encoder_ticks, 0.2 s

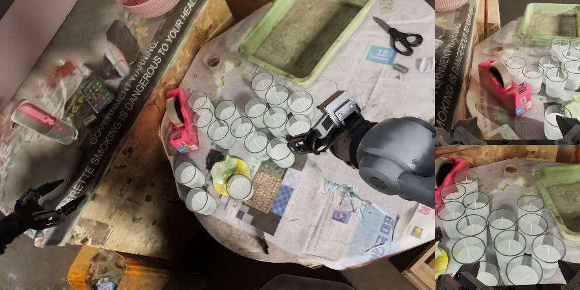R joints -148 -27 100 122 91 -24 12, 487 -71 221, 55 53 -65, 70 -71 1, 90. L joints 134 -53 -112 -124 -51 33 49, 297 446 311, 75 -30 -59, -39 -92 -2, 90. Camera 160 -177 851, 37 40 -84, 13 -91 -38
359,1744,3184,3435,3084,1779,2189,90,3576,1448,779,637,1466,2423,2608,90

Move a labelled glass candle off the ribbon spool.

324,1605,3170,3434,3152,1798,2311,90,3576,1448,779,637,1466,2423,2608,90
